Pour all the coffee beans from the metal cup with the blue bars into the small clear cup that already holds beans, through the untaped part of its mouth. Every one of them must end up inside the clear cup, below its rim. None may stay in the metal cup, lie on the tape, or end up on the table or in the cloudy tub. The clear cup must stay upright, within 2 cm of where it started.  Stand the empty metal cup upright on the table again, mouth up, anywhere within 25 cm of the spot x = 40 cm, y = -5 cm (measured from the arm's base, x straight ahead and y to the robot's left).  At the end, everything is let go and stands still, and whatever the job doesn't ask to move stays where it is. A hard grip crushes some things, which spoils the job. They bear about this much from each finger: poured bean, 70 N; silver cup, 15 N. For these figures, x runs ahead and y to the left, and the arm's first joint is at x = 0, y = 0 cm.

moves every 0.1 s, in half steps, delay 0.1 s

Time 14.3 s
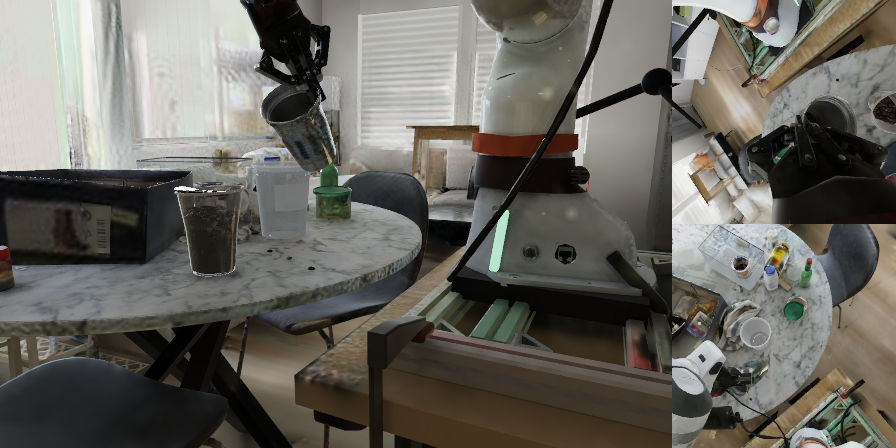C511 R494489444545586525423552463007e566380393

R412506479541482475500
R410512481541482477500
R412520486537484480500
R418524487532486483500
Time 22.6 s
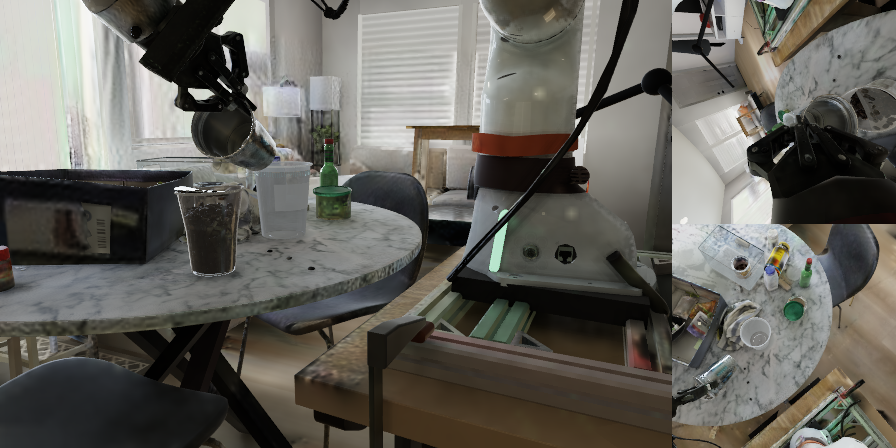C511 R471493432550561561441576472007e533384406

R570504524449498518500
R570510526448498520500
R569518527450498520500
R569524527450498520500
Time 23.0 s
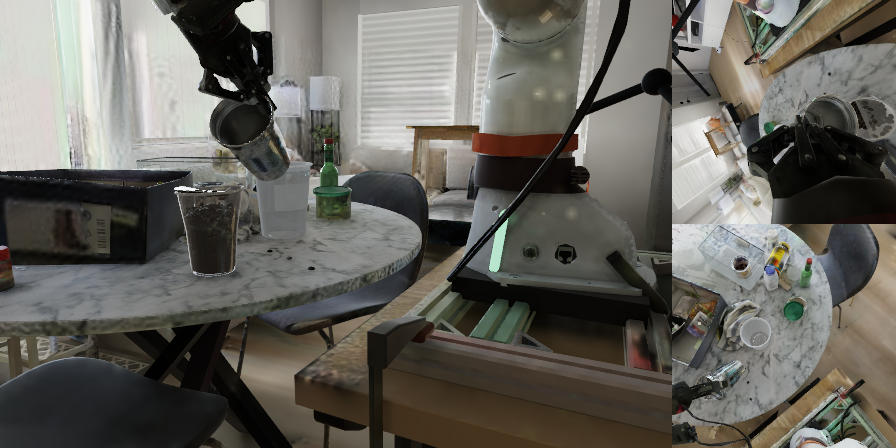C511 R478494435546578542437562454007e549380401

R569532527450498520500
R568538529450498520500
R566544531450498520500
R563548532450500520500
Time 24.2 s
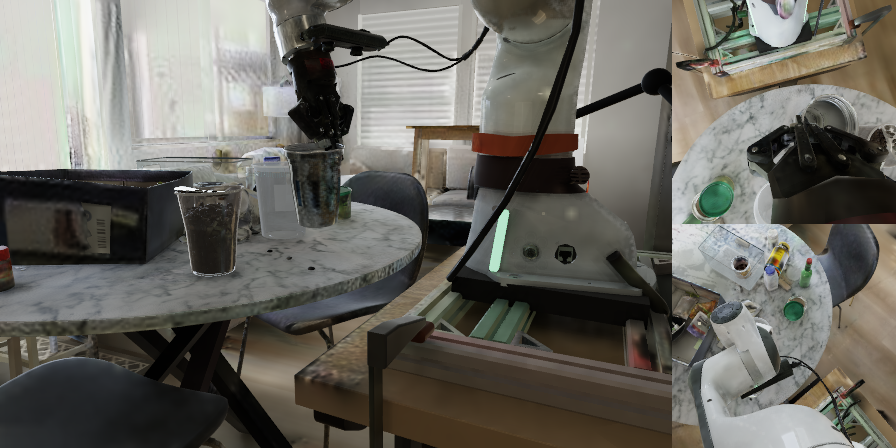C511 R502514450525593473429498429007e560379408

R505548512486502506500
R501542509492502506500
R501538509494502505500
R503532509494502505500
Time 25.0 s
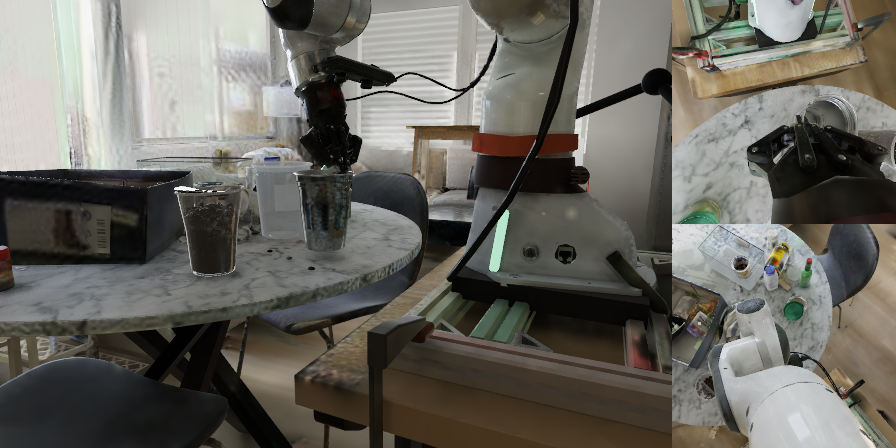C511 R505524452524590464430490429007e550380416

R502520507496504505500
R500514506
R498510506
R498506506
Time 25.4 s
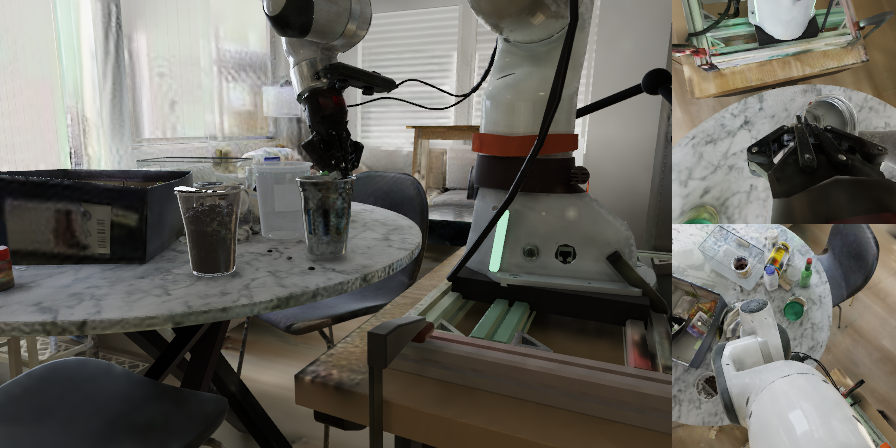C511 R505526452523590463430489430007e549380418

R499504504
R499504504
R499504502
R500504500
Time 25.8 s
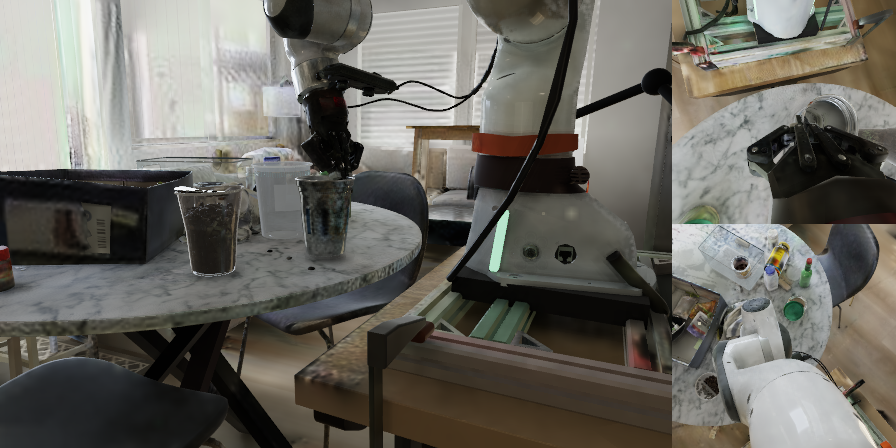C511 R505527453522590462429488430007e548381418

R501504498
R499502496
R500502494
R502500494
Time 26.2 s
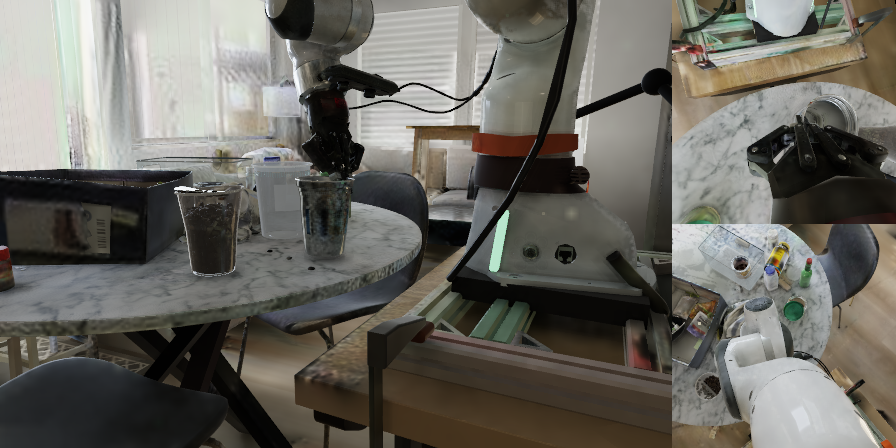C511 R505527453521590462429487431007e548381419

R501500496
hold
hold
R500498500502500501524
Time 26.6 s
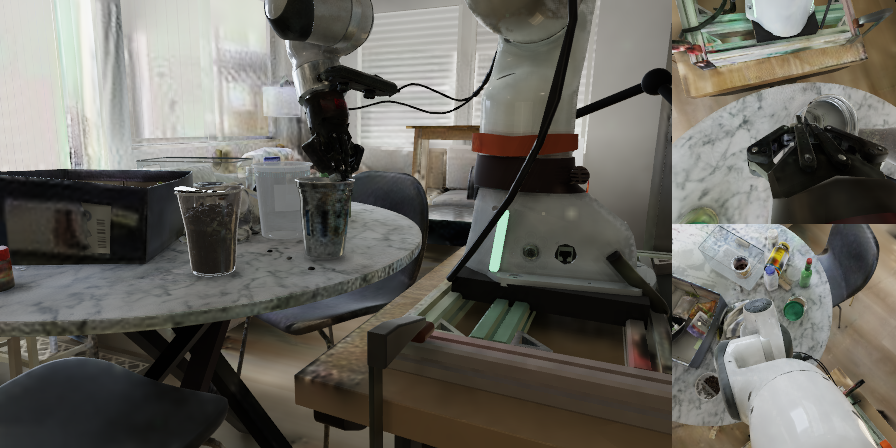C511 R505527453521590462429487431007e548381418

R500498500502500501524
R500498500500500500522
R502498501501500498513
R502496501
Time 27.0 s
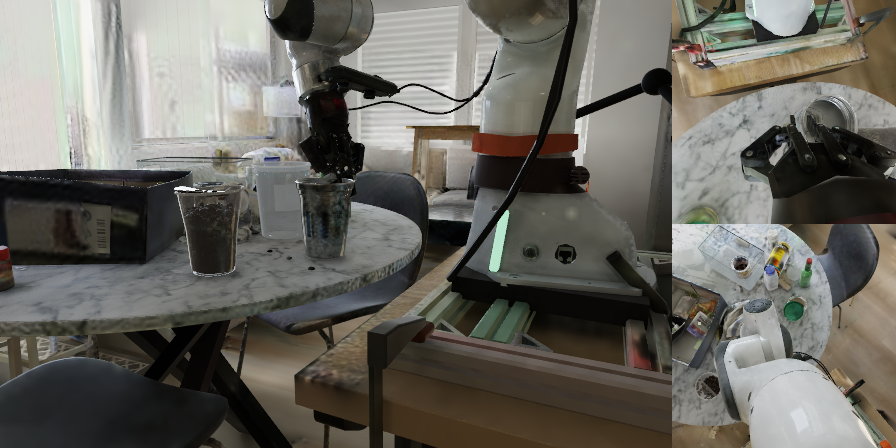C511 R505527453521590462429487431029e548381418

hold
hold
hold
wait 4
R498482506500500500519
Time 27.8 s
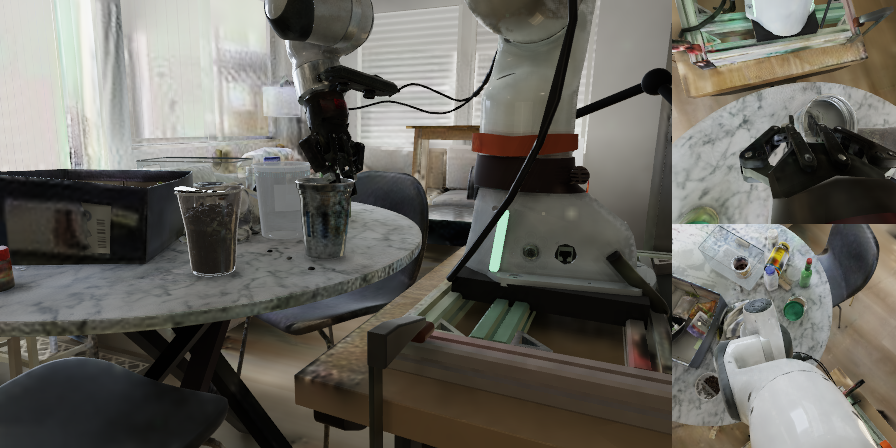C511 R505527453521590462429487431031e548381418

R495468511500500500519
R487432523500500500536
R481402534500500500527
R479380540500500500536
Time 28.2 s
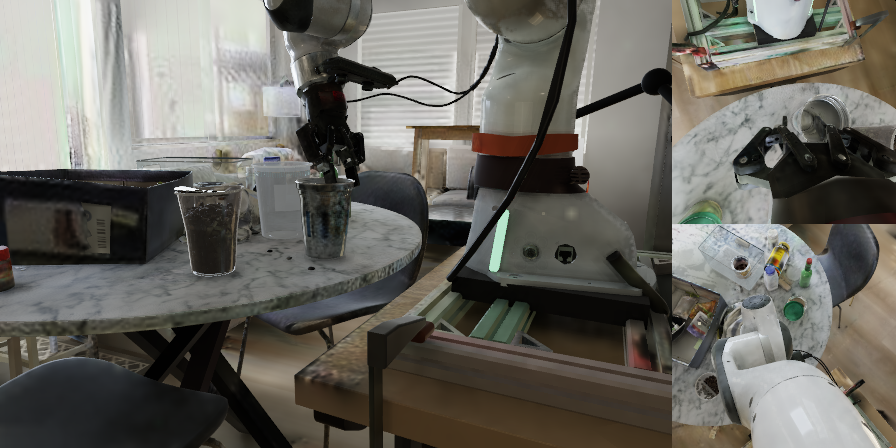C511 R504522454521590462429488431057e551380416

R480368538500500500527
R485364529500500500518
R489366522500500500509
R493408515
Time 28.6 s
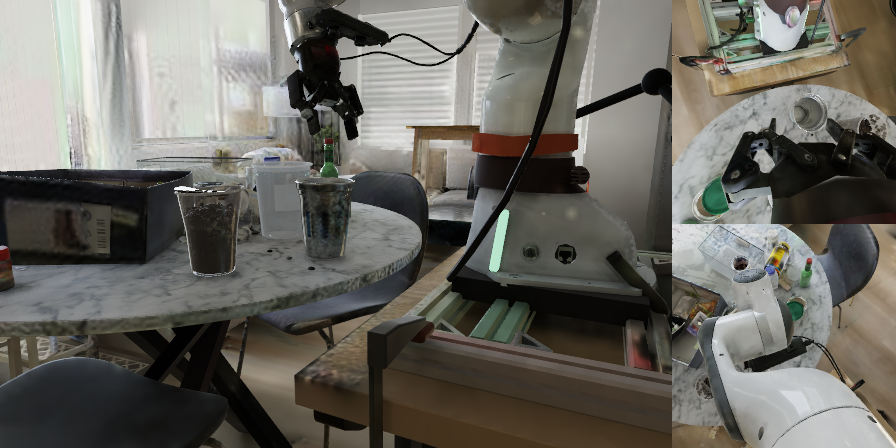C511 R501503459522590462429488430088e558379411

R497448510
R499484504
hold
R499508504
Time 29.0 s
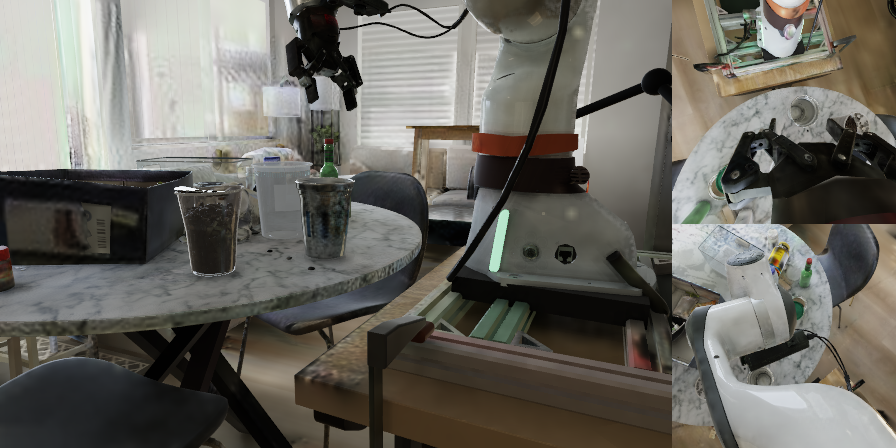C511 R501493460521591463429488431088e562379408

R499508504
R499508504
R497506503
R496504505
R496502505
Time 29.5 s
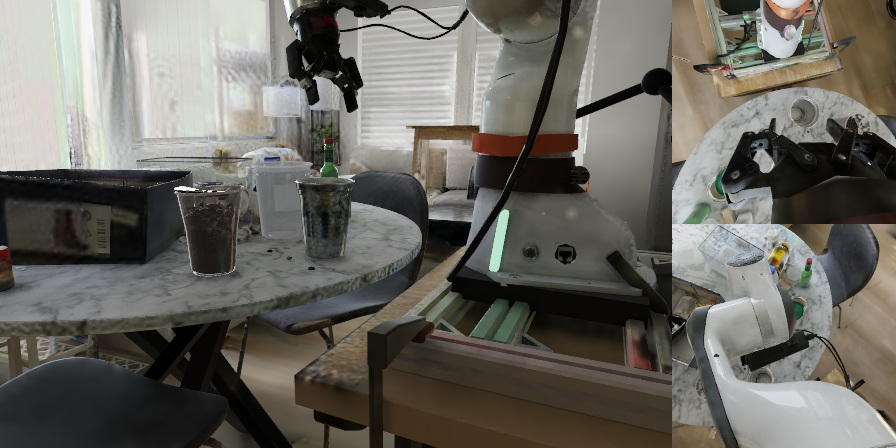C511 R501494460522590463429488431088e561379408

R496500505
R497498503
hold
hold
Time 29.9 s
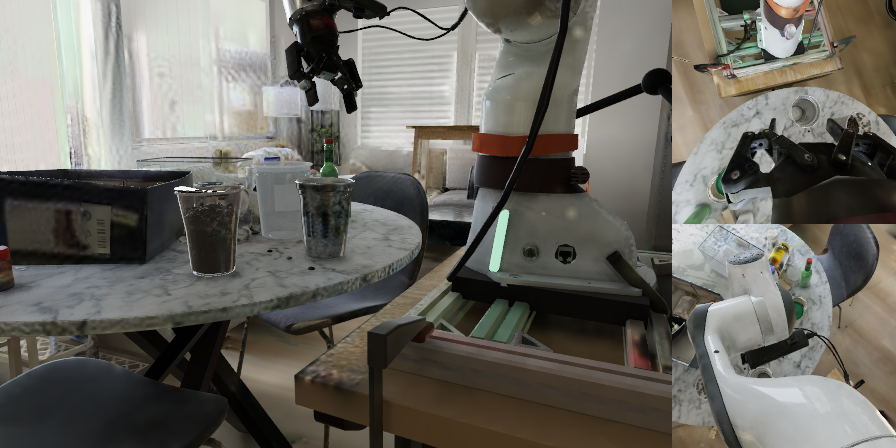C511 R501494461522590462429488431088e561379409

hold
hold
hold
hold
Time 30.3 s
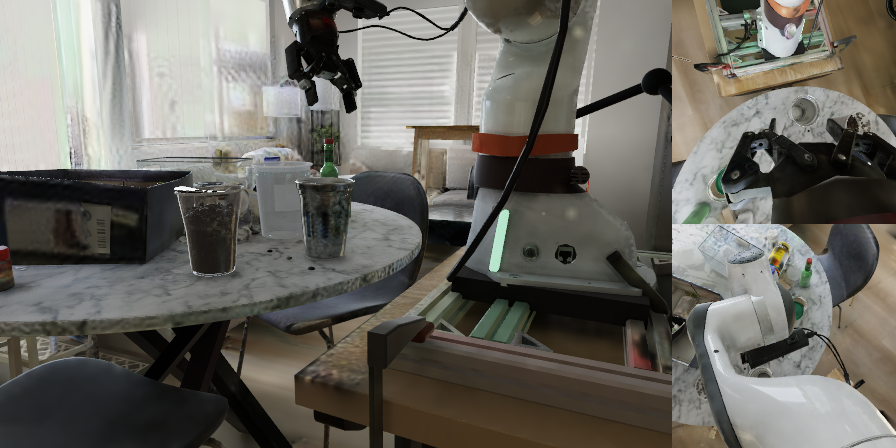C511 R501494461522590462429488431088e561379409

hold
hold
hold
hold
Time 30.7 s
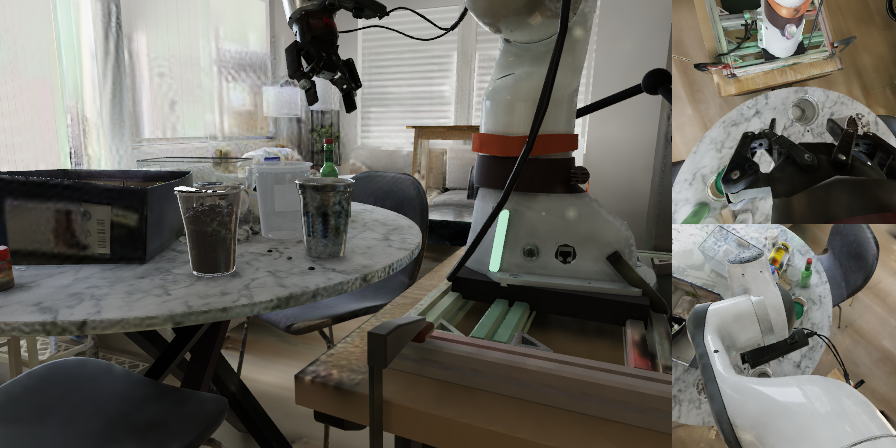C511 R501494461522590462429488430088e561379409

hold
hold
hold
hold
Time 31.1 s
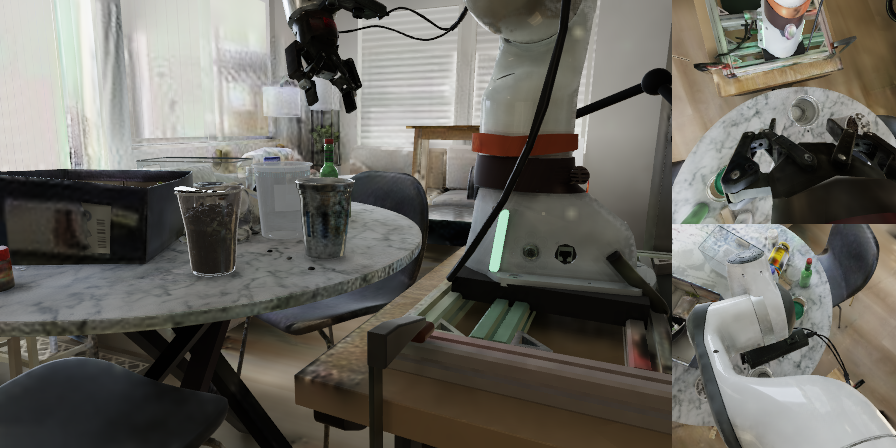C511 R501494461522590462429488430088e561379409

hold
hold
hold
hold
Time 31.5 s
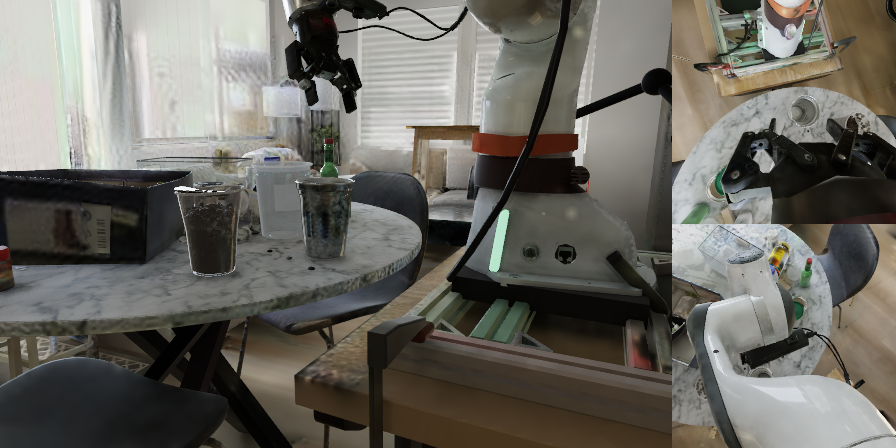C511 R501494461522590462429488430088e561379409

done
